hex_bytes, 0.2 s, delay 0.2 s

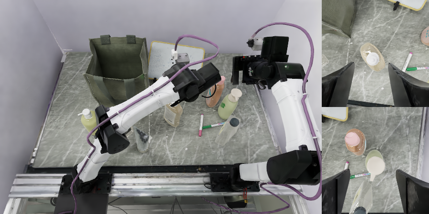R 345 574 484, -2 71 70, 100 -5 7, 79. L 83 600 426, -11 70 71, 99 -1 16, 59. Camera 852, 3 86 51, 100 -4 0

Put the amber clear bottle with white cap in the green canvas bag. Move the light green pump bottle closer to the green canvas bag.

7AB80A86D7F97DE8092347E87F580C8137FC7F95BF
